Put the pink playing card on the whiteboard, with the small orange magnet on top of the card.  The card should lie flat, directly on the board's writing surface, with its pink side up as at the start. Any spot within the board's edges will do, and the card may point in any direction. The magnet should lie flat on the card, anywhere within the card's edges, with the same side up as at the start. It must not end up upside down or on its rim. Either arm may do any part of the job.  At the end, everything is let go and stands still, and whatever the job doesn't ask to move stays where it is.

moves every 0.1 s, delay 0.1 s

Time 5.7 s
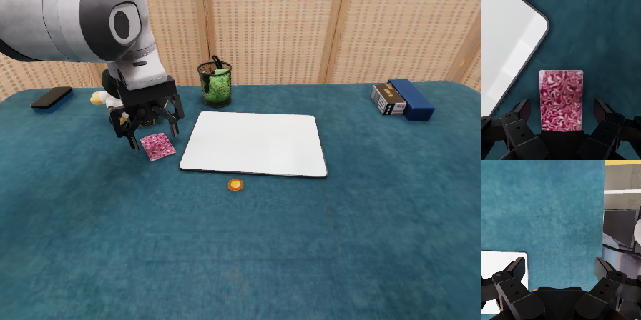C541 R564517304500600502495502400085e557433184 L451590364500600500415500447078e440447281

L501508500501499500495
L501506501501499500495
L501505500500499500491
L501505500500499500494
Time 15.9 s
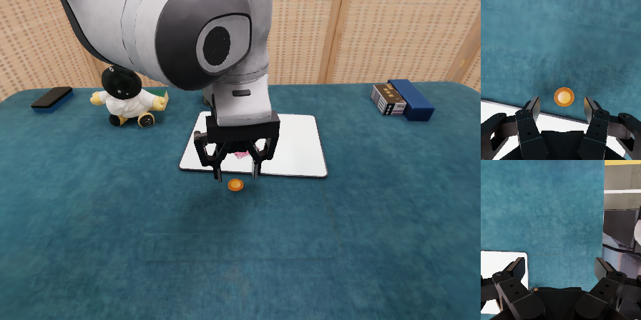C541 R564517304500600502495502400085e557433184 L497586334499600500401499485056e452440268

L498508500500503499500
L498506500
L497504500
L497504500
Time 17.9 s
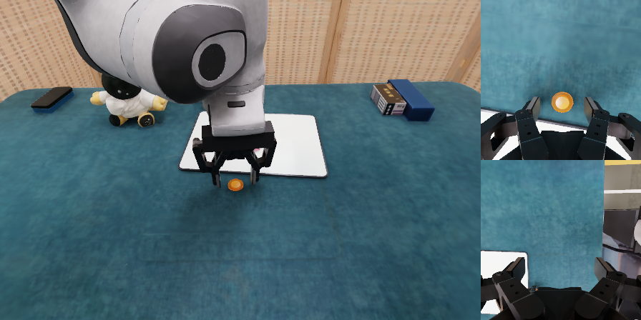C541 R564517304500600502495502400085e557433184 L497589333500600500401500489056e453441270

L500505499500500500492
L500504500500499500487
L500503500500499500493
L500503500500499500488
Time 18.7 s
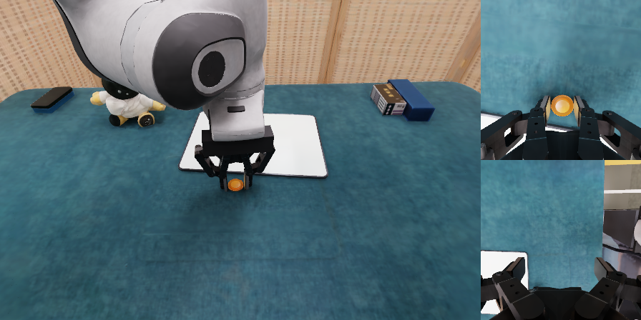C541 R564517304500600502495502400085e557433184 L497590333500600500401501489029e453442271

hold
L500498500
L500495500
L500486500
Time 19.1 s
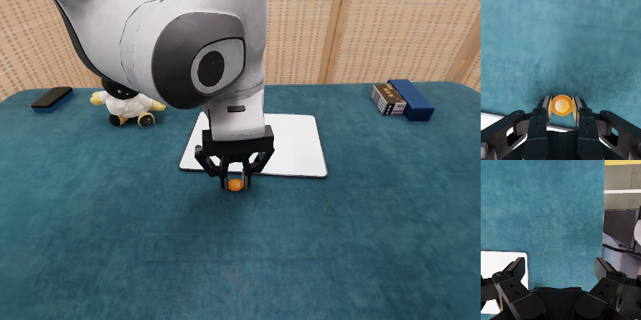C541 R564517304500600502495502400085e557433184 L496590333500600500401500488027e453441271

L500476500
L500466500
L500458499
L499464496
L499473494
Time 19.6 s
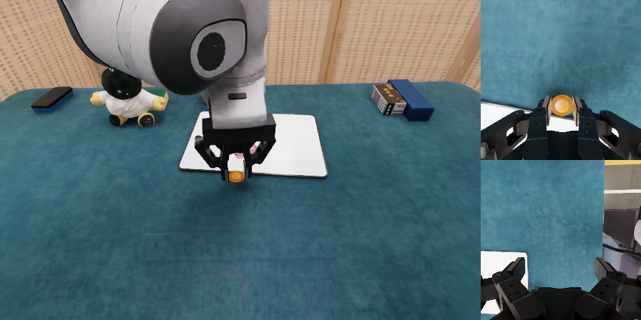C541 R564517304500600502495502400085e557433184 L497585335500600502401500488027e452439268

L498483492
L497490490496500500500
L497493490496500500500
L498492491496500500500
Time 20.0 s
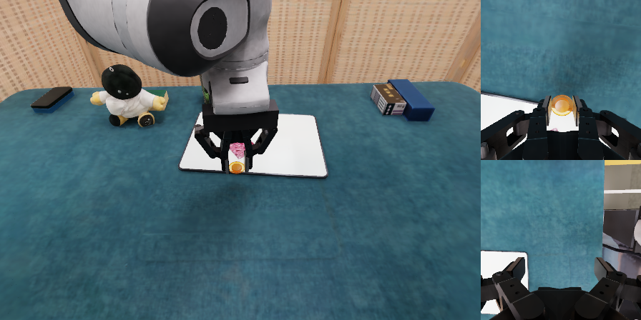C541 R564517304500600502495502400085e557433184 L497581335500600503401500488027e451437265

L498492493
L498492496
L499494497
L499497499
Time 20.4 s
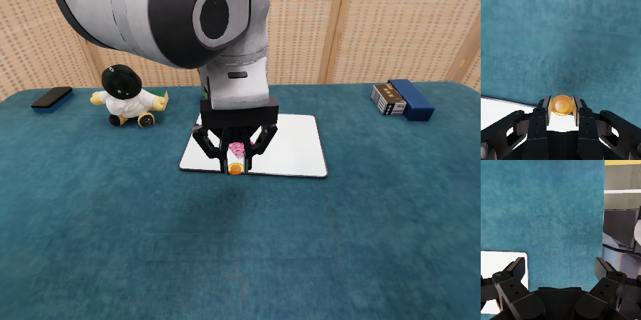C541 R564517304500600502495502400085e557433184 L497579333500600500401500488027e450437264

hold
L500502500
L500503500
L501502501
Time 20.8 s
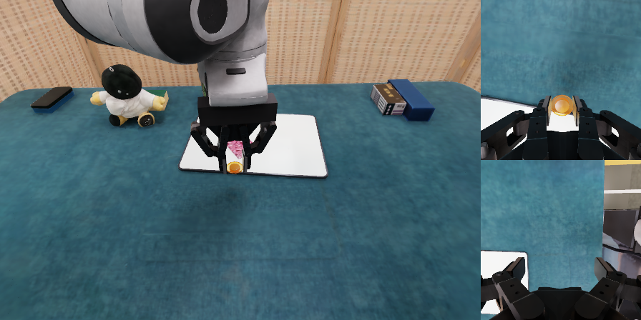C541 R564517304500600502495502400085e557433184 L496578333500600500401500488027e450436263

L501502502
L501502502
L501502502
L501502502
L501502502
L502494511
L502486521
L503483535
L503484545
L504488545
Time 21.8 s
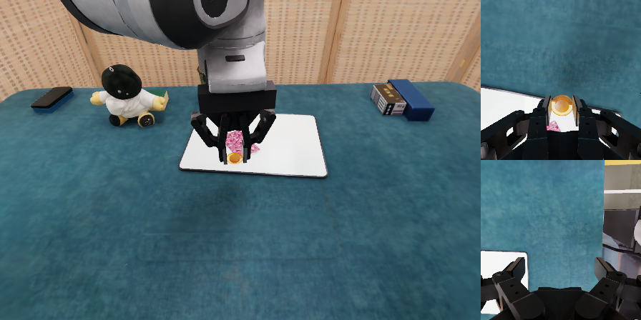C541 R564517304500600502495502400085e557433184 L496574339500600501401500488027e449437264

L505498547
L505505549
L505510548
L504519543
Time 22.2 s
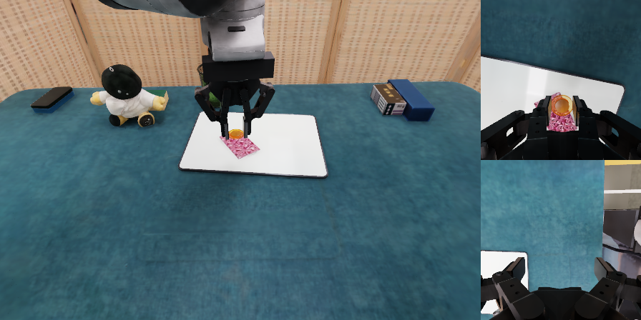C541 R564517304500600502495502400085e557433184 L497572350501600501401501488027e449439269

L504525536
L503527529
L503525524
L502518519
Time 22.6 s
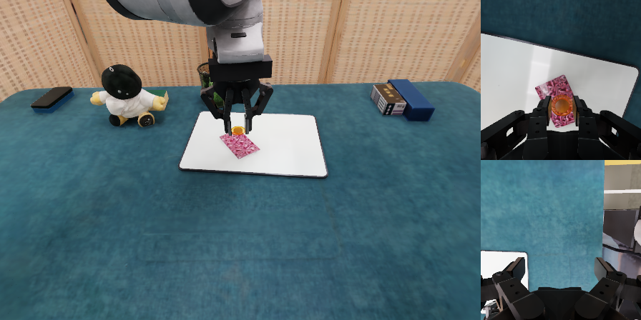C541 R564517304500600502495502400085e557433184 L498578359502600500401501487027e451445277

L501515515
L500513512
L499512510502502502500
L499511509502502502500
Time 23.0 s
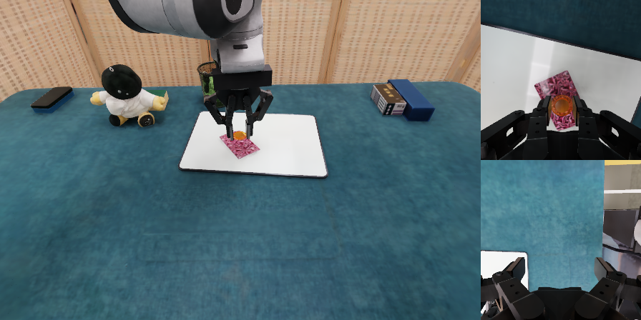C541 R564517304500600502495502400085e557433184 L498583361502600498401501487027e452449281

L499511509503502502500
L500512509503502502500
L500511510503501502500
L500509510503501501500
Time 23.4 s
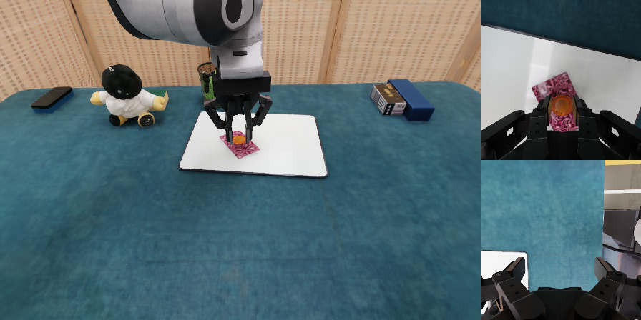C541 R564517304500600502495502400085e557433184 L498585361501600497401501487027e452450282

L501506510504501501500
L501504510504501501500
L501502510504501501500
L500502509503501502500
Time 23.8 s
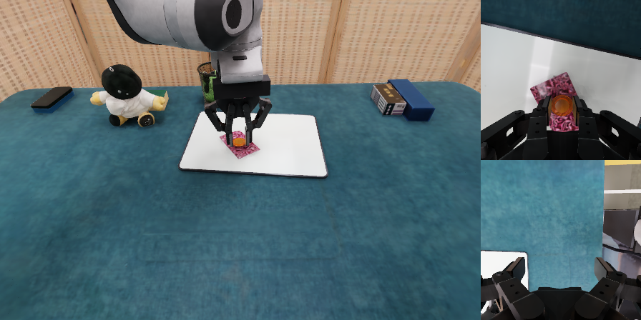C541 R564517304500600502495502400085e557433184 L498586362502600497401501487027e452451283

L500502508503501502500
L501502505
L502502502
L502501500
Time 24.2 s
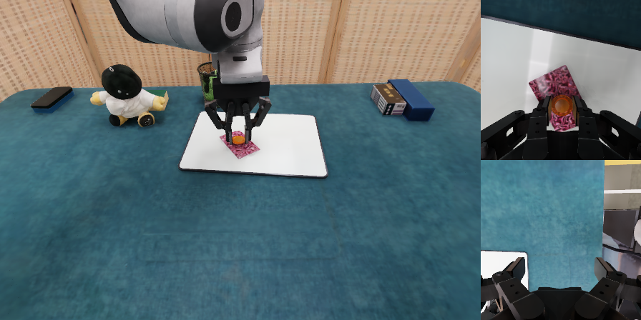C541 R564517304500600502495502400085e557433184 L498587364500600500401500489027e453452283

hold
hold
hold
hold
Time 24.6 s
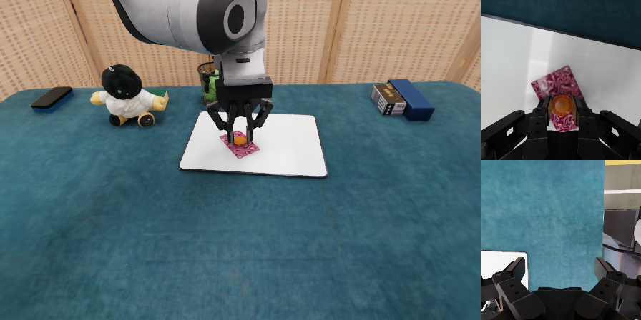C541 R564517304500600502495502400085e557433184 L498587364500600500401500488027e453452283

hold
hold
hold
L500499499500500500519
L500499499500500500519
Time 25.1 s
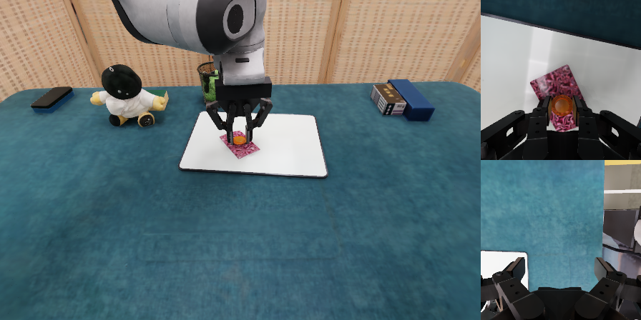C541 R564517304500600502495502400085e557433184 L498587364500600500401500488029e453452283

L500499499500500500517
L500498499500500500508
L500487499500500500539
L499476499500500500539
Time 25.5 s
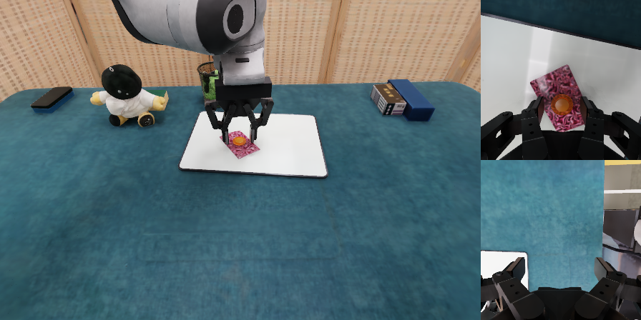C541 R564517304500600502495502400085e557433184 L498587364500600500401500488048e453452283

L498458496500500500536
L496444491499500500527
L493435482498500500519
L490431475497500500510
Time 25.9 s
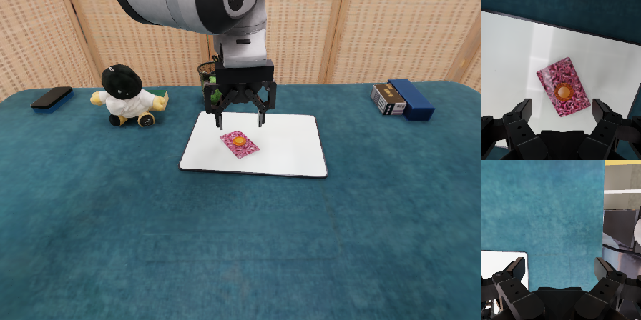C541 R564517304500600502495502400085e557433184 L499575366500600503401500488084e452447278

L487438469496500499500
L486446465496500499500
L488465469496501499500
L491482475496501499500
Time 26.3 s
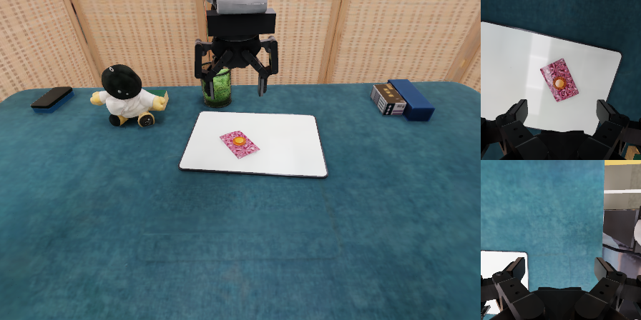C541 R564517304500600502495502400085e557433184 L497560363499600504401500487085e449440270

L494494480495501499500
L496501484495501498500
L497502486495501498500
L498500488495501498500
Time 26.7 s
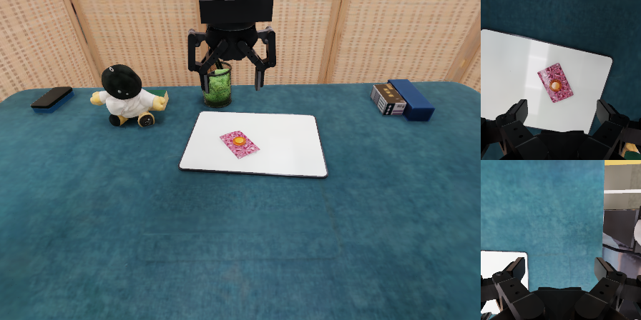C541 R564517304500600502495502400085e557433184 L495557360499600504401499487085e448437266

L498499490496501499500
L499497493
L500496496
L500497498
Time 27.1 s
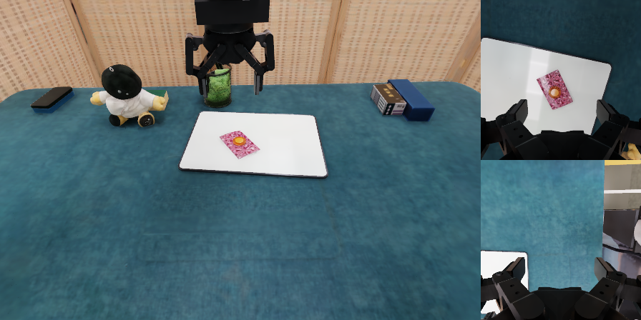C541 R564517304500600502495502400085e557433184 L495557357500600500401500488085e447437266

hold
hold
hold
hold
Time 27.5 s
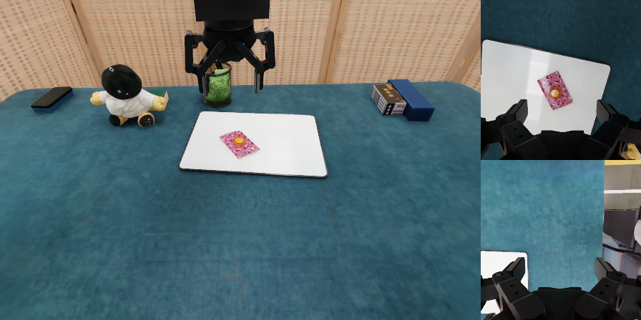C541 R564517304500600502495502400085e557433184 L495556357500600500401500488085e447436265

hold
hold
hold
hold
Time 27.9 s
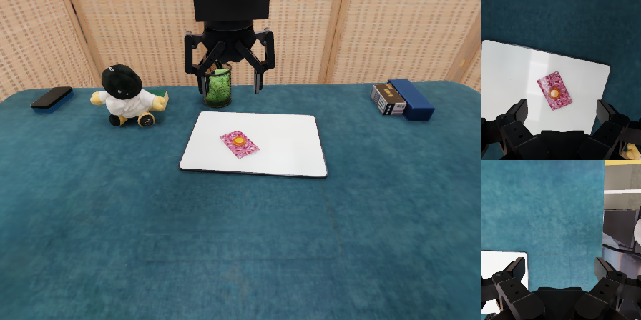C541 R564517304500600502495502400085e557433184 L495557357500600500401500488085e447436265

hold
hold
hold
hold
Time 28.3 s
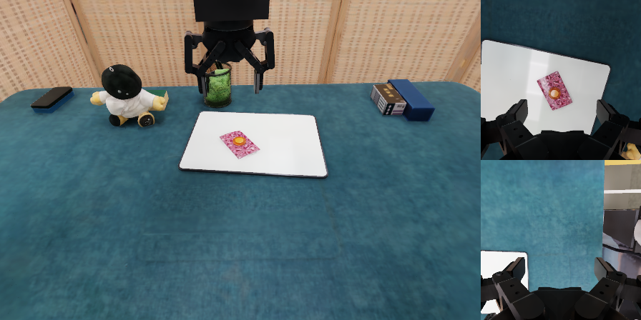C541 R564517304500600502495502400085e557433184 L495557357500600500401500488085e447436265

hold
hold
hold
hold
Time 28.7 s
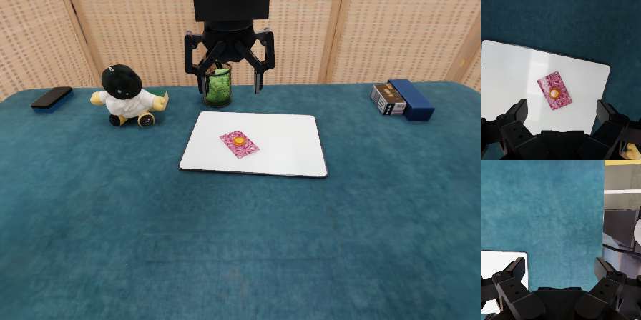C541 R564517304500600502495502400085e557433184 L495557357500600500401500488085e447436265

done
